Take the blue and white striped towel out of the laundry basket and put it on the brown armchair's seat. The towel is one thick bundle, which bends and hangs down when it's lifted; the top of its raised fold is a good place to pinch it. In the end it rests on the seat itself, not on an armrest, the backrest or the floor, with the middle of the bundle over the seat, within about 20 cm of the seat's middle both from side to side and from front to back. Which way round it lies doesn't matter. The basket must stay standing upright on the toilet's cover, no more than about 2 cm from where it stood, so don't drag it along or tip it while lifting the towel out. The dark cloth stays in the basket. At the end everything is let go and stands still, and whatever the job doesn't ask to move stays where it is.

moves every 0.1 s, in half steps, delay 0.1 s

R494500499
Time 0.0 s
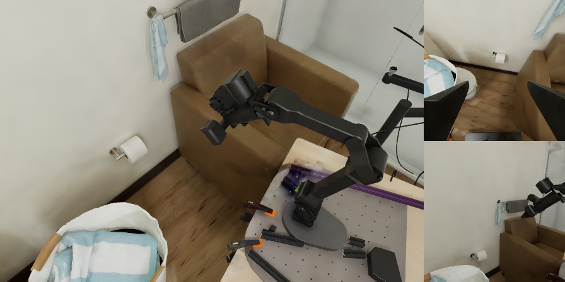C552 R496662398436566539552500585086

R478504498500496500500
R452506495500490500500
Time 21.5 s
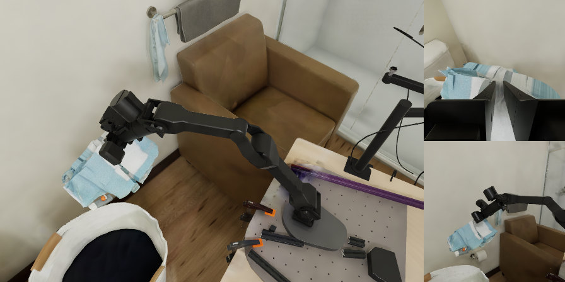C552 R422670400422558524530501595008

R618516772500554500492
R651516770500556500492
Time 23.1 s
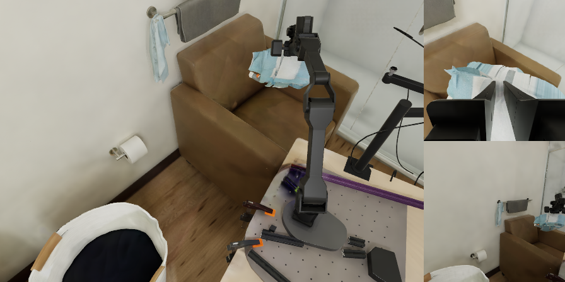C552 R586681514506560580600500493008

R552502495500508500492
R518504499
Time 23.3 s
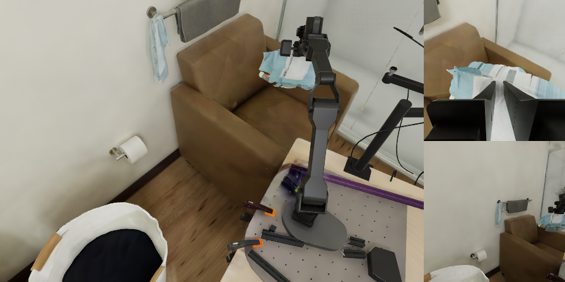C552 R592682513509560579599500488008

hold
hold
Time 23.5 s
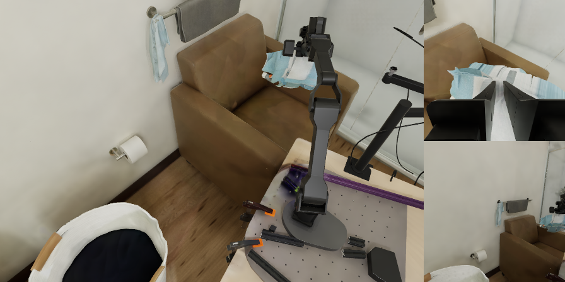C552 R592682514509560579599500488008

hold
hold
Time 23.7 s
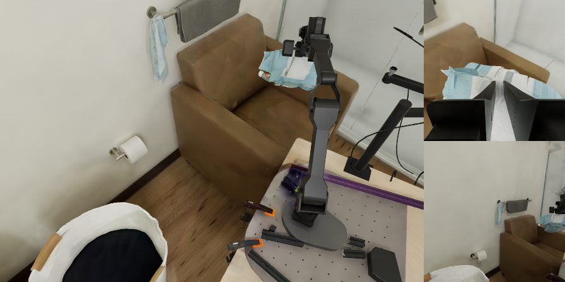C552 R592682514509560579599500489008

hold
hold
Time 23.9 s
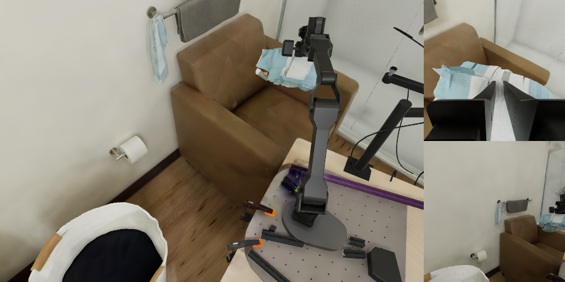C552 R592682514509560579599501489008

hold
hold
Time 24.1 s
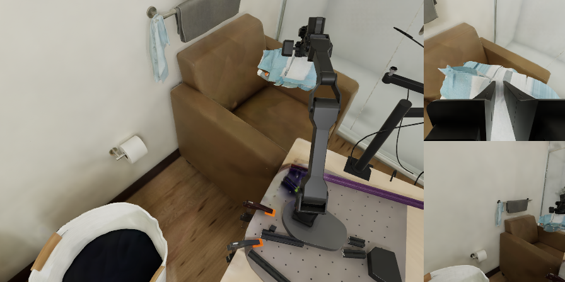C552 R592682514509560579599501489008

hold
hold
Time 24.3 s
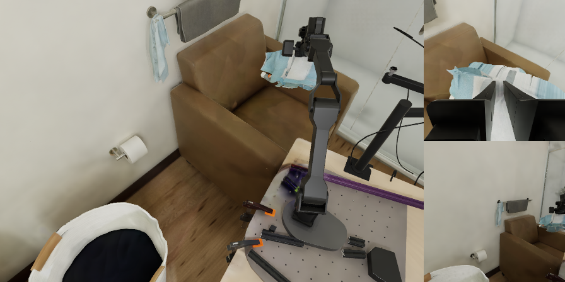C552 R592682514509560579599500489008

hold
hold
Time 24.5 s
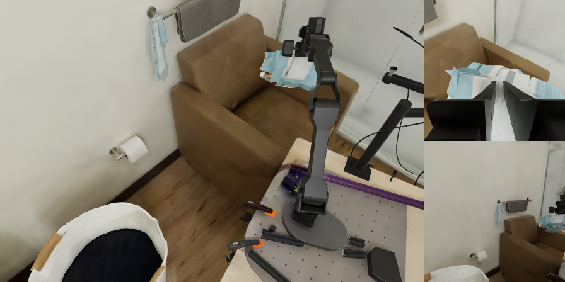C552 R592682514509560579599500489008

hold
hold
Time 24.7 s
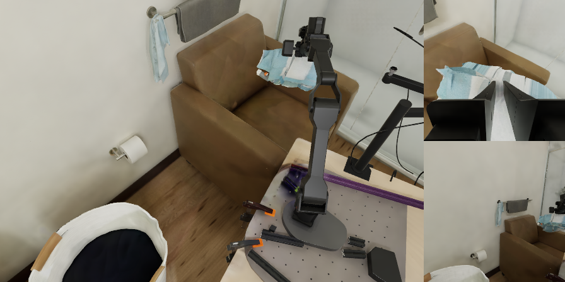C552 R592682514509560579599500489008

hold
hold
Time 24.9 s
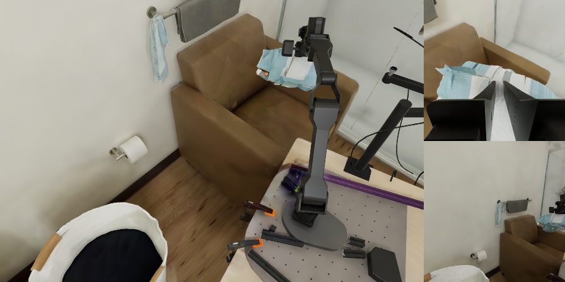C552 R592682514509560579599500489008

hold
hold
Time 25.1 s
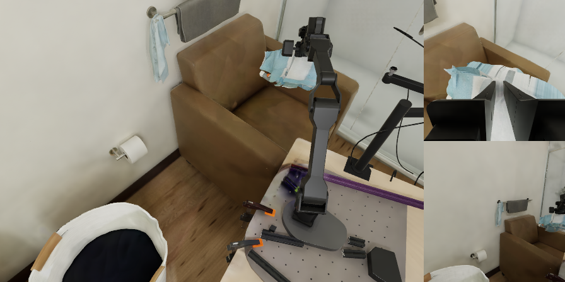C552 R592682514509560579599500489008

hold
hold
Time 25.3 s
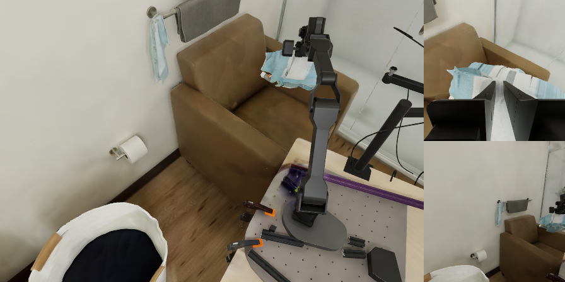C552 R592682514509560579599500489008

hold
hold
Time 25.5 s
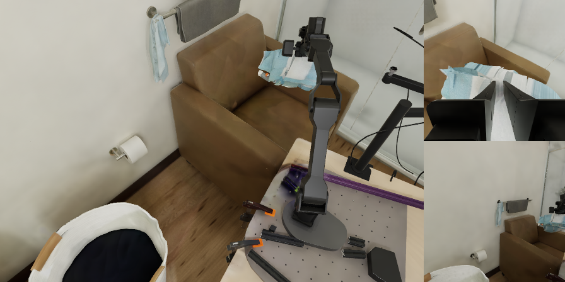C552 R592682514509560579599500489008

hold
hold
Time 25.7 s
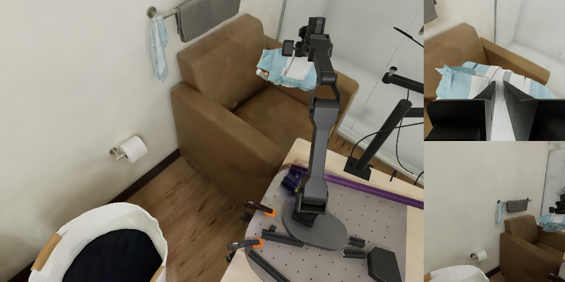C552 R592682514509560579599501489008

hold
hold
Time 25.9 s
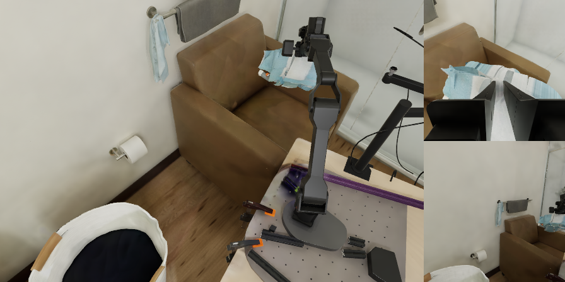C552 R592682514509560579599501489008

hold
hold
